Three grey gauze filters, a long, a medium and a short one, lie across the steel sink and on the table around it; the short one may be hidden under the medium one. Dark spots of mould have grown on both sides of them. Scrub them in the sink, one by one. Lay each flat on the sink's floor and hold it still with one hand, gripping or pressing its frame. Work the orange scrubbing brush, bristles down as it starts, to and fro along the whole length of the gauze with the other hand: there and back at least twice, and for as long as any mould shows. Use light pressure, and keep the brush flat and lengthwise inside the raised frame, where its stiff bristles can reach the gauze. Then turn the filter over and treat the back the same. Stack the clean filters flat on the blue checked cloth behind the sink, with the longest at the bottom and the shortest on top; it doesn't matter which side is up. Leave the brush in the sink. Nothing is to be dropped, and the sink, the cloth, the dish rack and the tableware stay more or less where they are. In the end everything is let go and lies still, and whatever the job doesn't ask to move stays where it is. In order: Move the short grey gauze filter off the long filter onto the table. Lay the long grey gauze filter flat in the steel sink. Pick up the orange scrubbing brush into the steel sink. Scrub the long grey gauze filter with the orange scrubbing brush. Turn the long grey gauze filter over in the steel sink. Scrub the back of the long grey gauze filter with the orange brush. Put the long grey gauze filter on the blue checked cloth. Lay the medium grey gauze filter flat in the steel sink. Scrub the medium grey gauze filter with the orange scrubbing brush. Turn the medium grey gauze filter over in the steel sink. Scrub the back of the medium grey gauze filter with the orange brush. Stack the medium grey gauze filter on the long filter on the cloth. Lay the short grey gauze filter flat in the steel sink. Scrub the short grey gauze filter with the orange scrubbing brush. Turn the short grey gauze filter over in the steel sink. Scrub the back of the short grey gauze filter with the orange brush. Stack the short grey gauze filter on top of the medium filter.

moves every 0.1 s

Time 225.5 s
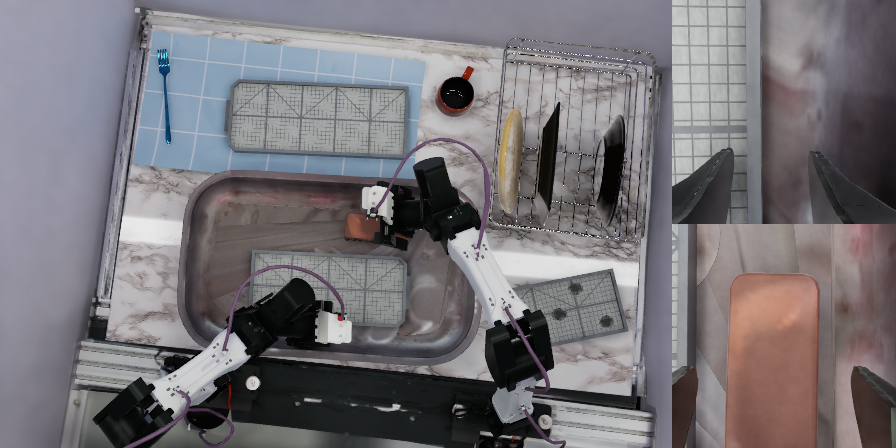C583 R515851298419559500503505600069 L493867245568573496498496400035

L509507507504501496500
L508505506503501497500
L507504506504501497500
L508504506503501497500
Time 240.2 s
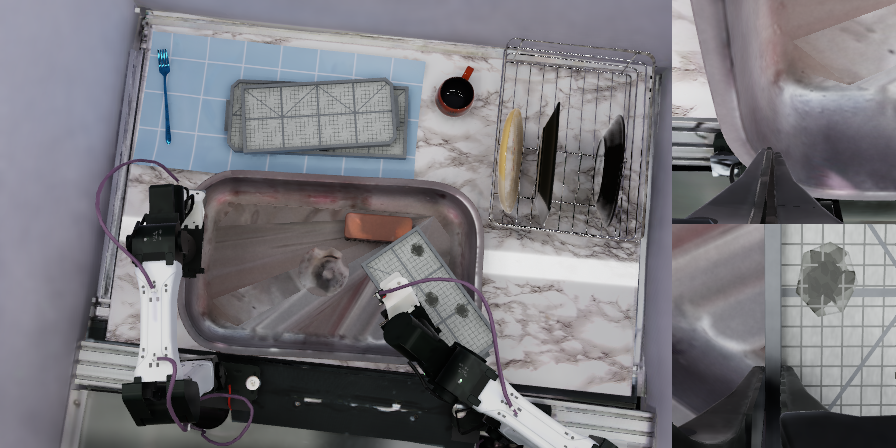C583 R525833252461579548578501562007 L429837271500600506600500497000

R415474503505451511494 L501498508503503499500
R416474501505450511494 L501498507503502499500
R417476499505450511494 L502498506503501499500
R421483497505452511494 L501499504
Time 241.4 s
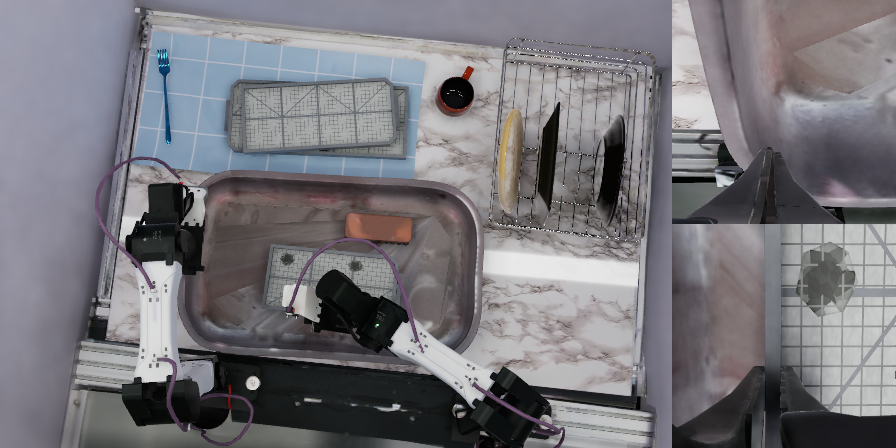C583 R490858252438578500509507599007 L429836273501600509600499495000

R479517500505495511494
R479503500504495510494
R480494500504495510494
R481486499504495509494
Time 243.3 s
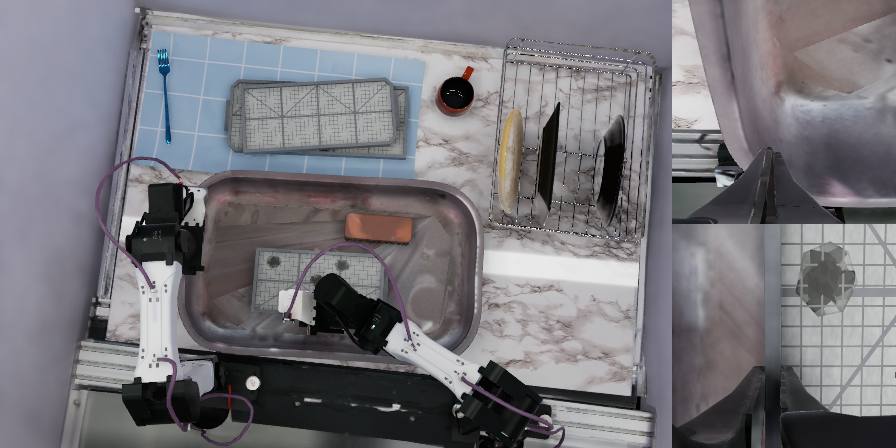C583 R485861252431572499504505600007 L429836273501600509600499495000

hold
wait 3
R498508501
R496515502
R496516502
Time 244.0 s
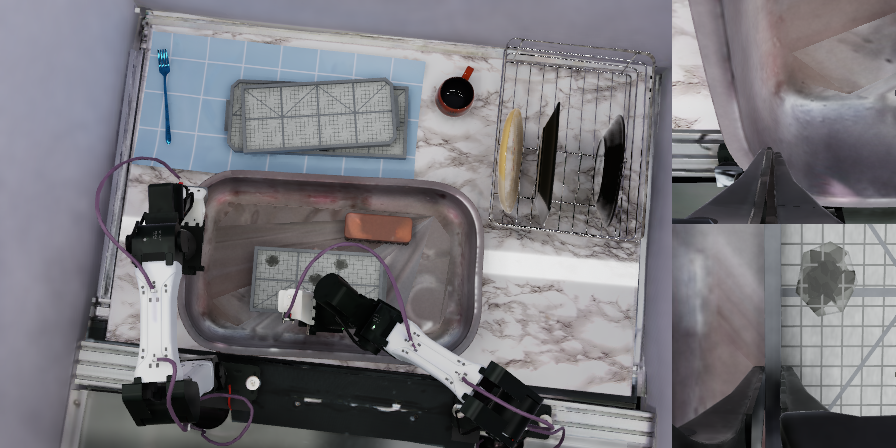C583 R484860252430571500504503600007 L429836273501600509600499495000

R497522501
R499528499499501497493
R501530498498501496494
R505533496497501495494
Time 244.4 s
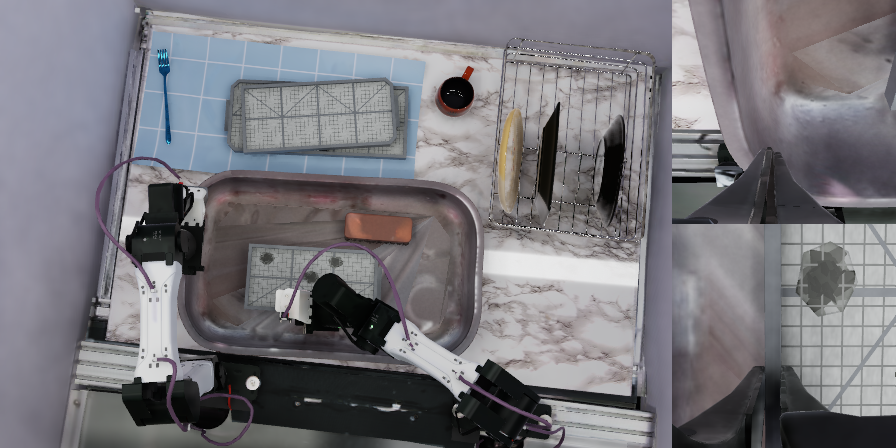C583 R481860253428569501503502600007 L429836273501600509600499495000

R508534496497501495493
R509535495497501494494
R510536495496501494494
R510536495496501494494
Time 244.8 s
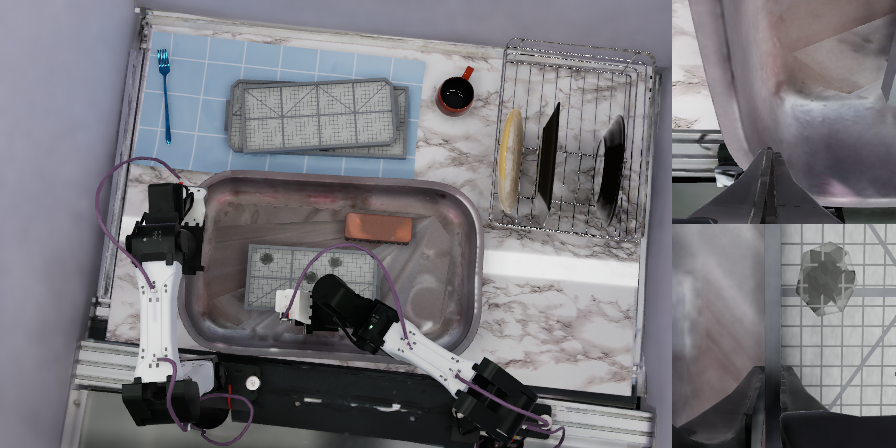C583 R481862253427569501503501600007 L429836273501600509600499495000

R511536495497501494494
R511533495497501494494
R510530495497501494494
R509528496497501495494
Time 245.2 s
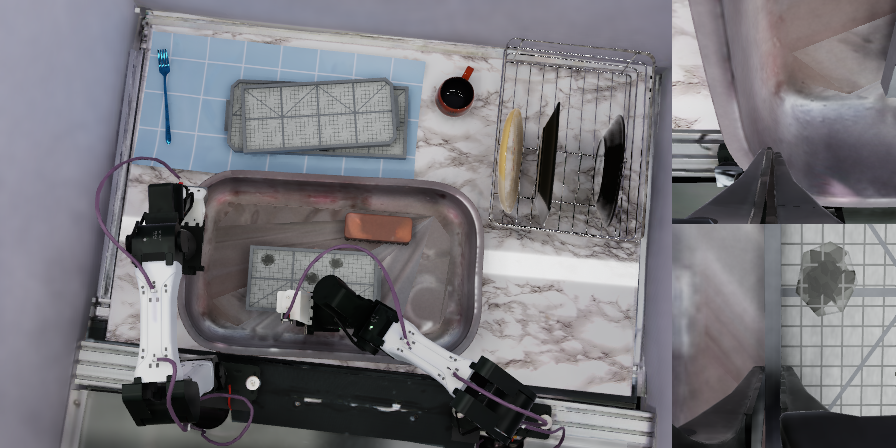C583 R482864253427569501503501600007 L429836273501600509600499495000

R509527496497501494494
R510528495496501494493
R510528495496501494494
R510526495497501494494
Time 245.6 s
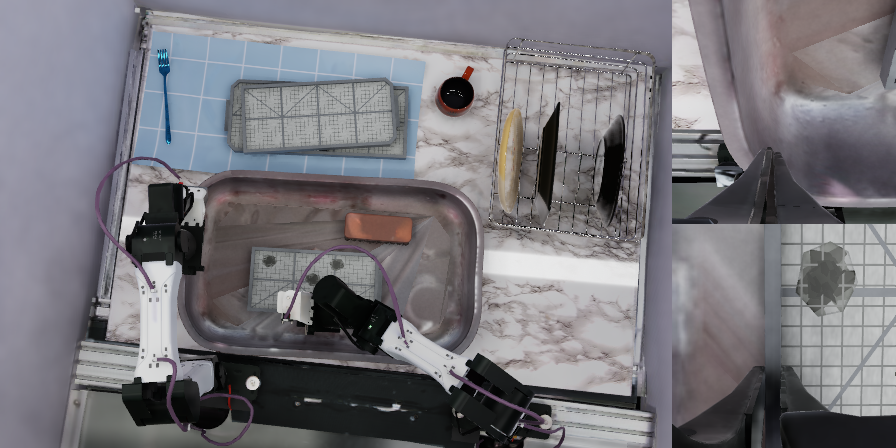C583 R482868252429570500503503600007 L429836273501600509600499495000

R507516497498501496494
R504506499
R504506499498501498493
R504506499498501498493
R504505499
R504505499
R504505499
R504505499
R503505498
R503505498
R502502498499501498523 L509508501499500500514
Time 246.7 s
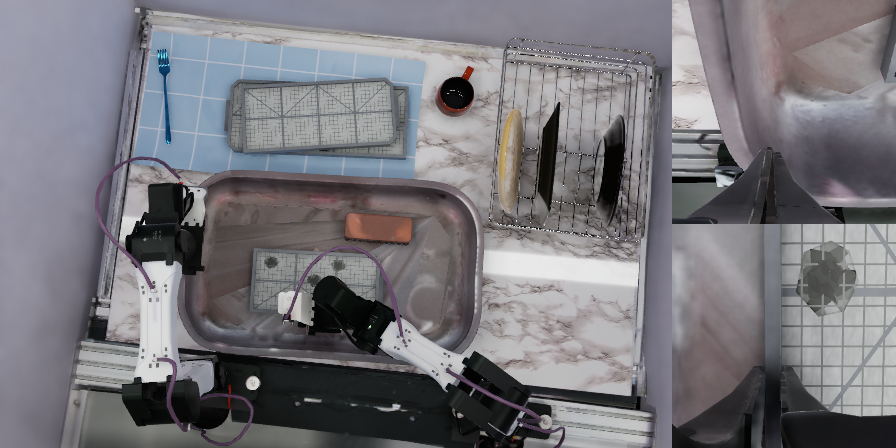C583 R483869252429571500503503600008 L429836273501600509600499495000

R501499500499501498523 L518516502499500500508
R501497500499501498521 L532530504499500500516
R502495502 L541539507501499500507
R502492502 L546544511502498500518
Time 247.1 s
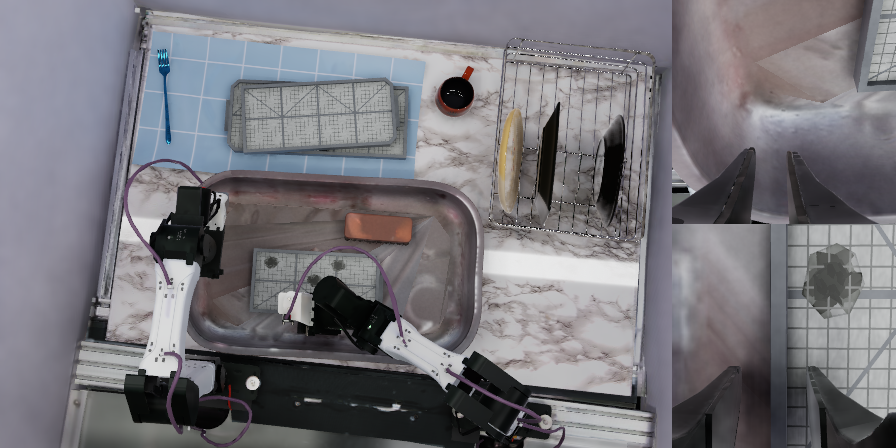C583 R483869252429571499503504600029 L439844271502600505600498492017

R502489502 L547545515503496501512
R502484502 L541541518503495501515
R502480502 L536536517503495501507
R501466502 L521524515504495500505
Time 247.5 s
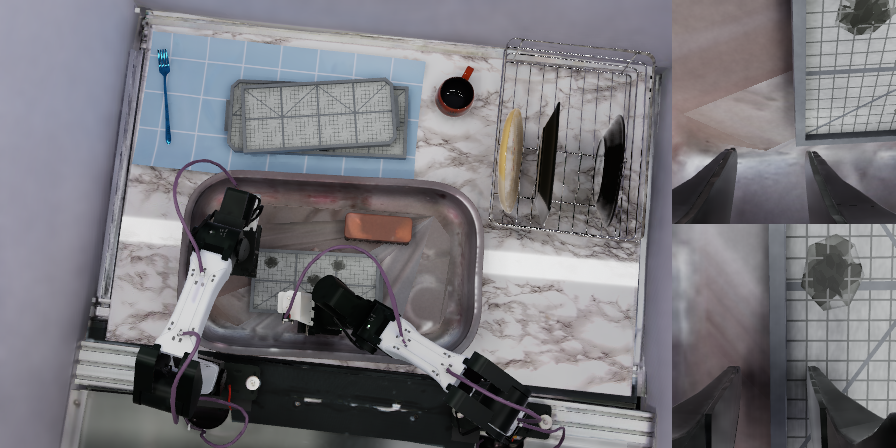C583 R484869252431573499504505600029 L452856273502600505600498492032

R500451502 L511514512504496500500
R499443504 L503507509503496501500
R496436508503500505500 L501505506502498501500
R504441521504500508507 L500505504
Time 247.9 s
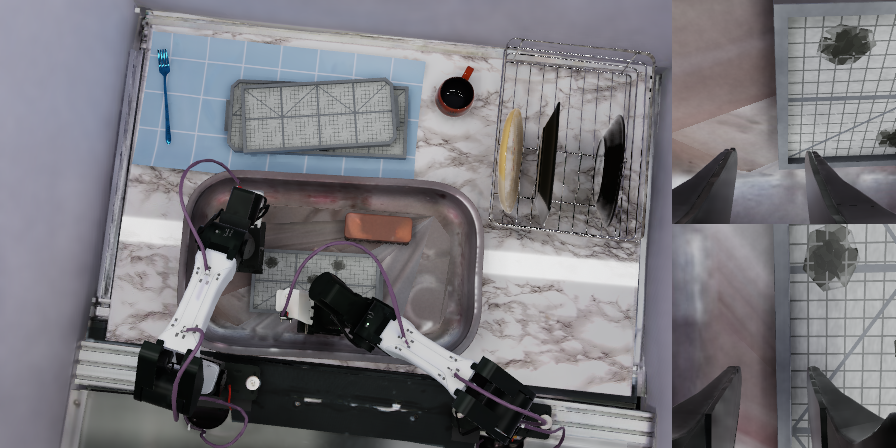C583 R485863252435576498505507600030 L453857275503600508600498496032

R513452531504500510507 L500505502
R529462549504499511515 L500504501
R537465561505497513511 L500503500
R540465566506495515518
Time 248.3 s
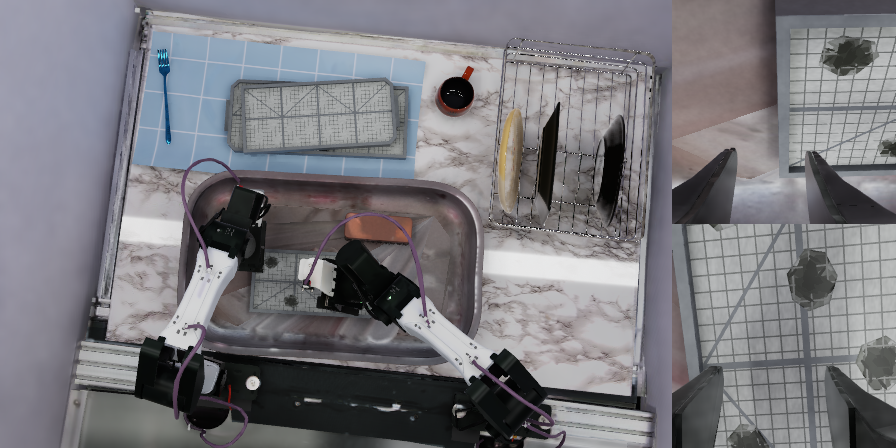C583 R497860267433574501512509599047 L453858276502600508600499496032

R538464566507492516511
R534466565507490517517
R534472563506489516510
R529477552505489514513
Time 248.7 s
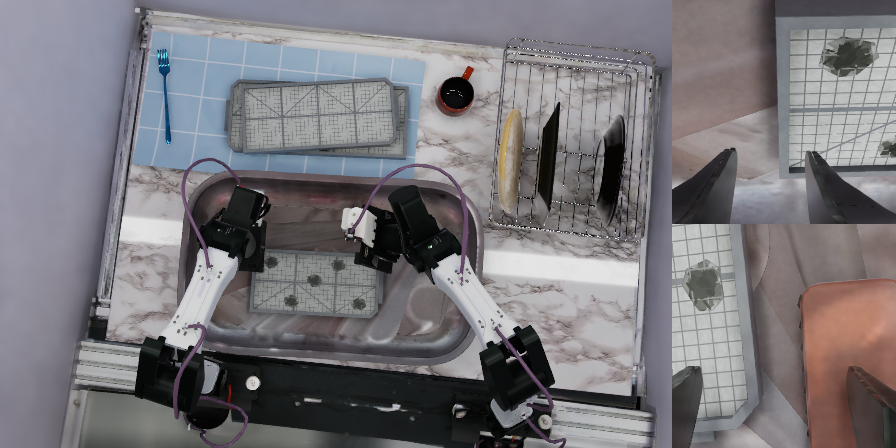C583 R512857290426567504513508599066 L453858276502600509600499496032

R524476542505490512507
R509475521505490510505
R498473507505491509500
R490474497505491508500
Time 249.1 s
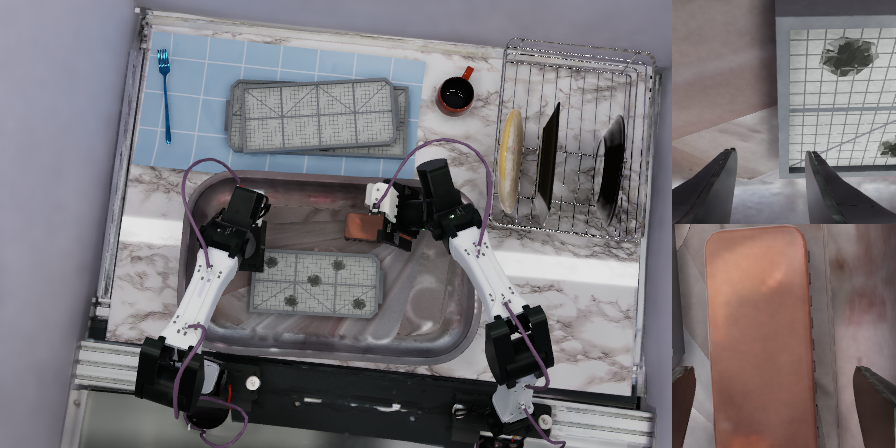C583 R519857299423564503510508599071 L453858276502600509600499496032

R489475497505493507500
R490475499505494507500
R490475500505494506500
R491476501505495506500
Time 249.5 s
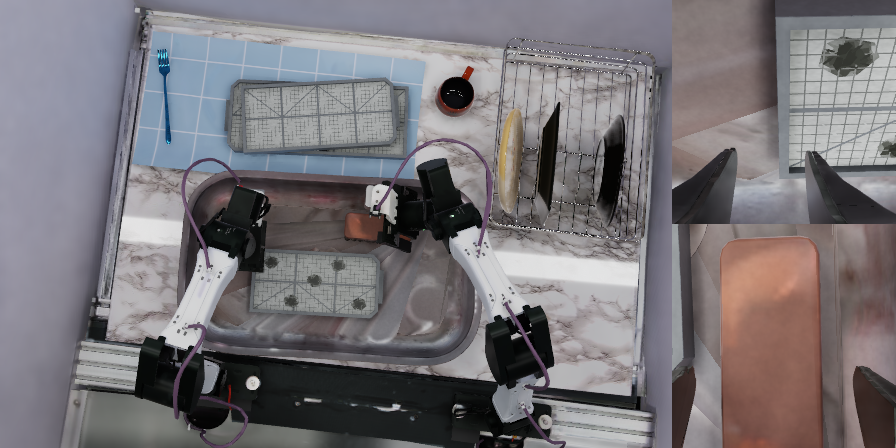C583 R518855299421561500507508599071 L453858276502600509600499496032

R493480502505497505500
R496487499503498503500
R498491499
R499492500
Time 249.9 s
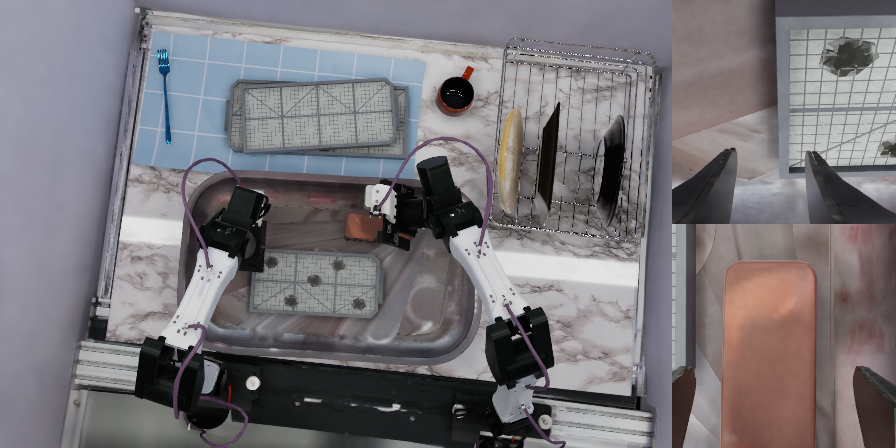C583 R516853299419559499504506600071 L453858276502600509600499496032

R500494500
R501496500
hold
R501502500
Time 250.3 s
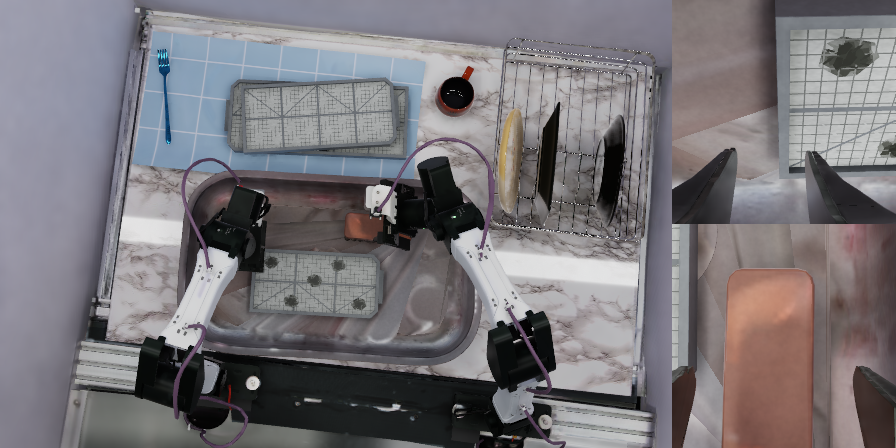C583 R516850299419558500504504600071 L453858276502600509600499496032

R501503500
R501504500
R501503500
R501503500
R501503500
R501503500
R501503500
R501503500
R501503500
R501503500
R500513498500501499500 L501505498
R498523497500502499500 L503511496
R498532496 L504517495
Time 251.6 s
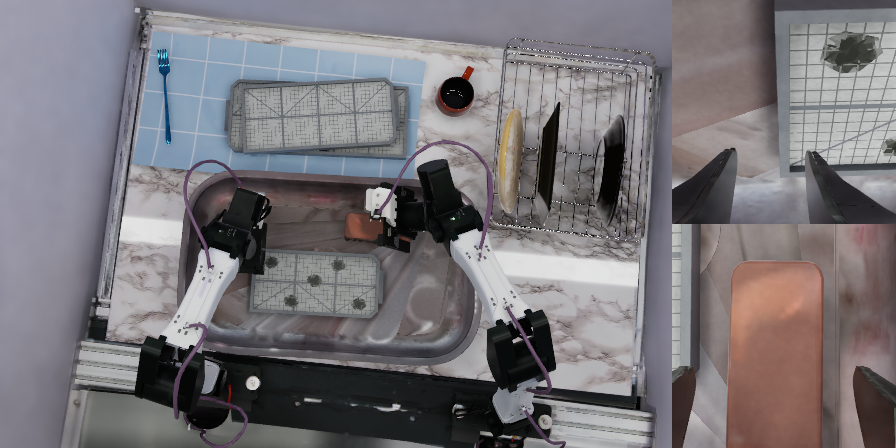C583 R516855297419559500504506600071 L453860274501600506600499495032

R497533500501503499500 L505519497
R497530505502503500500 L505520503502498499500
R498529508502503500500 L505520507503497499500
R498527507 L504518509503497499500
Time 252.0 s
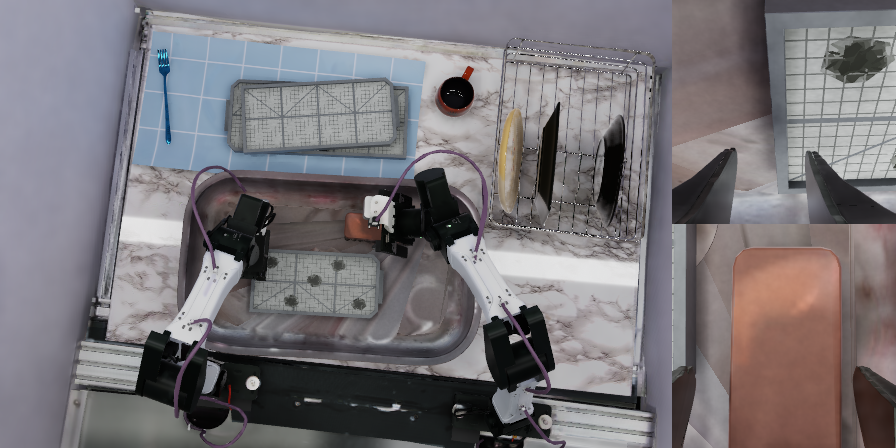C583 R516861296419558501504504600071 L454866272501600505600500494033

R499524506 L504518508503497499500
R500519504 L503516508503498499500
R500514503 L503513508503498499500
R500513502498502499500 L503512508503498499500
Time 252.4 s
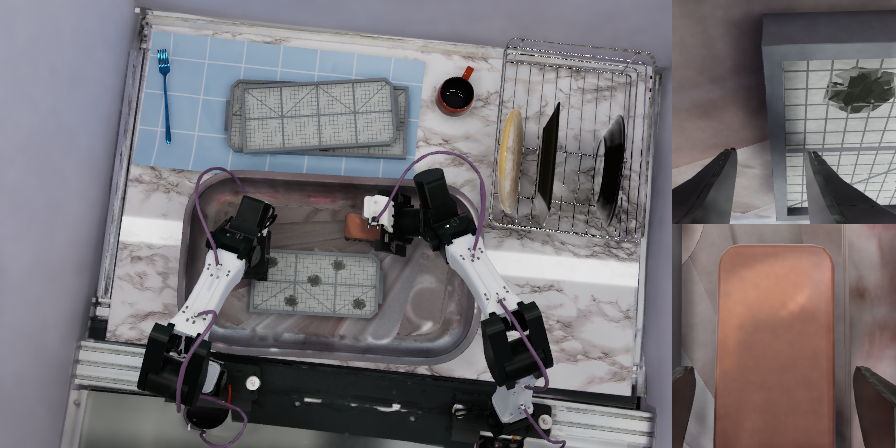C583 R515863297418558502504502600071 L454870272501600505600500494033

R500514501497502498500 L503511507503498499500
R501514501497502498500 L502512507503498499500
R501513500497502498500 L502512506503498499500
R501509500 L502512506502498499500
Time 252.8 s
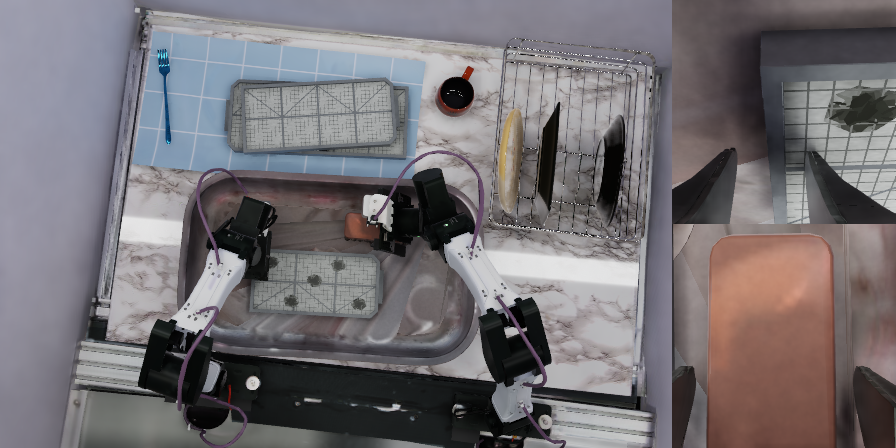C583 R516866297419559502506504600071 L454872272501600506600499494033

R500503500 L502509506502498499500
L502509506502498499500
L502509506503498499500
L502509506502498499500
L502509506502498499500
L502509506502498499500
L502509506503498499500
L502509506502498499500
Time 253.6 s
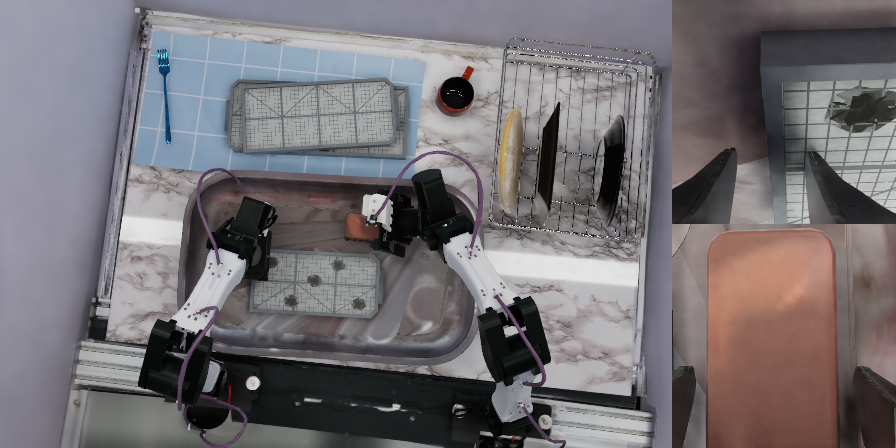C583 R516866297419559502507505600071 L454872272501600506600499494033

R500499500501499500460 L502509506502498499500
R500499500501499500460 L502509506502498499500
R500499500501499500460 L502509506502498500500
R500499500500499501460 L502509506503498500500
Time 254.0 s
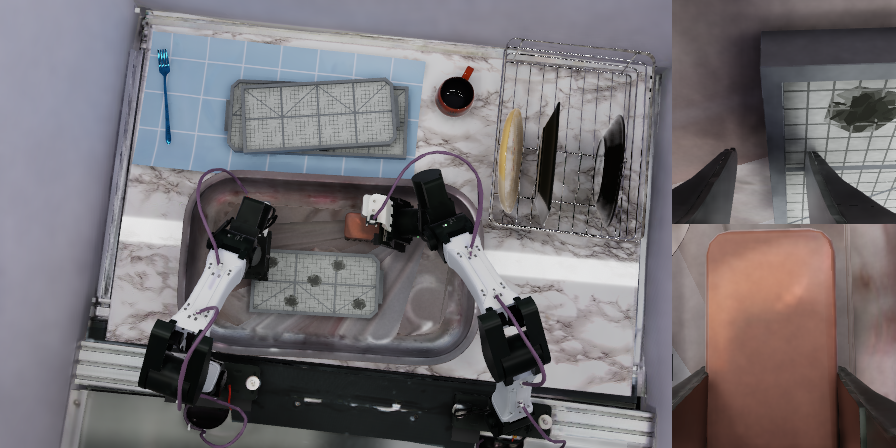C583 R516866297419559503507505600051 L454872272501600506600499494033

R500499500500499501460 L502509506502498499500
R500499500500499501460 L502509506502498499500
L502509506502498499500
L502509506502498499500
R500484500 L502509506502498499500
R500469500 L502509506502498499500
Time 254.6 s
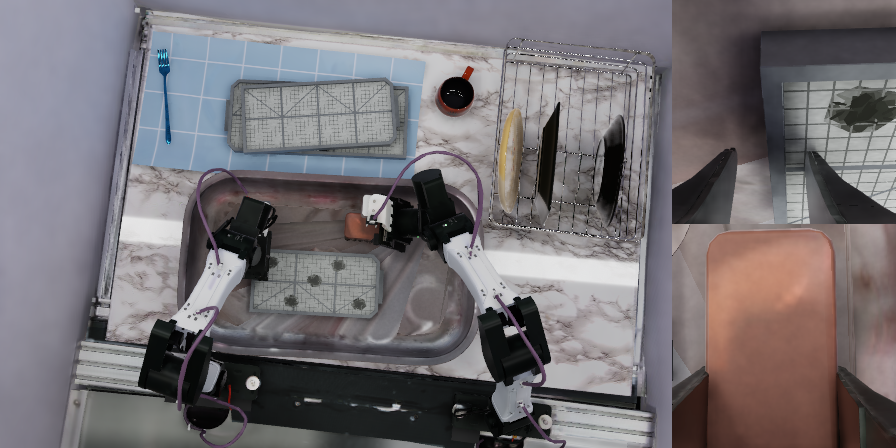C583 R516866297420559503506504600051 L454872272501600506600499494033

R498451499 L502509506502498499500
R496435499 L502509506502498500500
R490432490503500502490 L502509506502498500500
R485434480503500502490 L502509506502498499500
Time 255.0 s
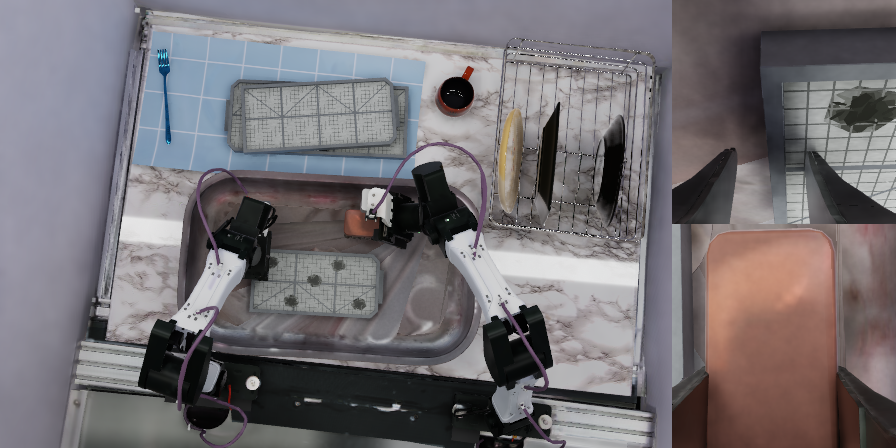C583 R515855297420560501505506600051 L454872272501600506600499494033

R472450460 L502509506502498499500
R463465449501500500490 L502509506502498499500
R457482439 L502509506502498499500
R455490439500502500490 L502509506502498499500
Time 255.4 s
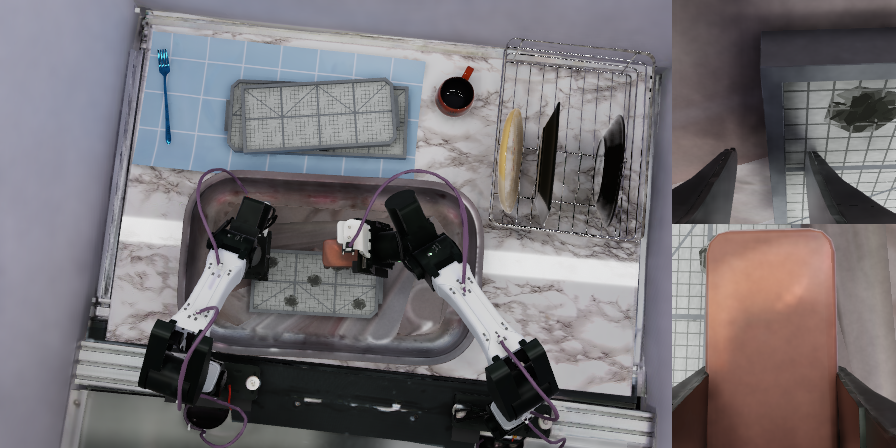C583 R503848278421561495499507600051 L454872272501600506600499494033

R462496454502505501490 L502509506502498499500
R468497469503506502490 L502509506503498500500
R479506488505508503490 L502509506503498500500
R486514499505508504490 L502509506502498499500
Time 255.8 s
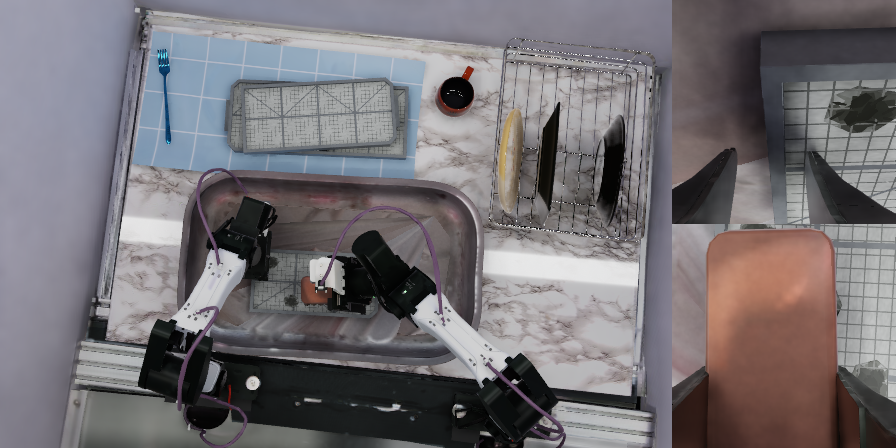C583 R494853263423563492497510599051 L454872272501600506600499494033

R492518507506508505490 L502509506502498499500
R493519510506507505490 L502509506502498499500
R492515512506505505490 L502509506502498499500
R492514511505504504490 L502509506502498499500
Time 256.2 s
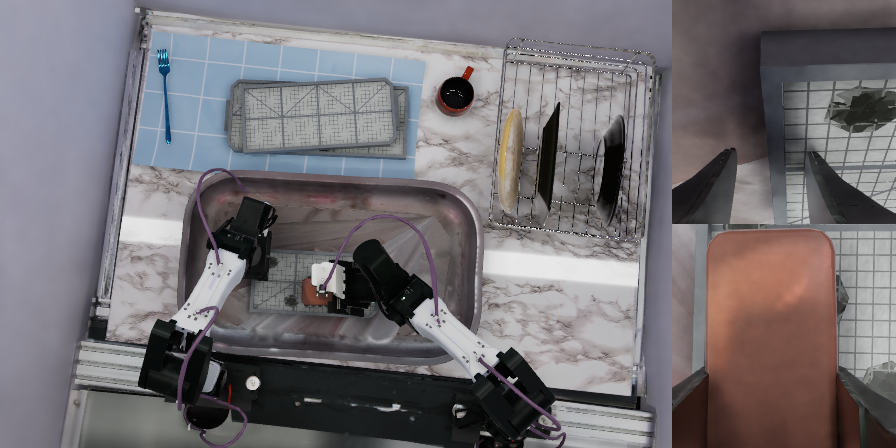C583 R494861263422562495500508600051 L454872272501600506600499494033

R493512510504504503490 L502509506502498499467
R494511509504504503490 L502509506502498499467
R495507508503503503490 L499509506503498501478
R497505506502503502490 L497510506502498502494
